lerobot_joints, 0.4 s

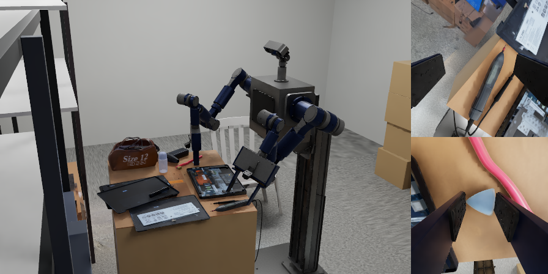R joints -46 104 64 -85 11 131 51, 390 -98 21, -2 0 -100, -27 -96 1, 36. L joints -118 -113 95 -146 38 138 -11, 389 403 83, 52 3 -86, 53 -80 29, 86. Camera 989 1675 829, -32 -88 -34, -94 34 0
{"right_j1.pos": -45.8, "right_j2.pos": 104.3, "right_j3.pos": 64.5, "right_j4.pos": -85.0, "right_j5.pos": 11.2, "right_j6.pos": 130.9, "right_j7.pos": 50.5, "right_grip.pos": 42, "left_j1.pos": -117.8, "left_j2.pos": -112.8, "left_j3.pos": 95.5, "left_j4.pos": -145.7, "left_j5.pos": 38.2, "left_j6.pos": 137.9, "left_j7.pos": -11.4, "left_grip.pos": 100}

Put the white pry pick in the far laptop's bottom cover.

{"right_j1.pos": -44.4, "right_j2.pos": 104.6, "right_j3.pos": 65.3, "right_j4.pos": -85.7, "right_j5.pos": 11.7, "right_j6.pos": 132.6, "right_j7.pos": 50.5, "right_grip.pos": 36, "left_j1.pos": -117.8, "left_j2.pos": -112.8, "left_j3.pos": 95.5, "left_j4.pos": -145.7, "left_j5.pos": 38.2, "left_j6.pos": 137.9, "left_j7.pos": -11.4, "left_grip.pos": 100}
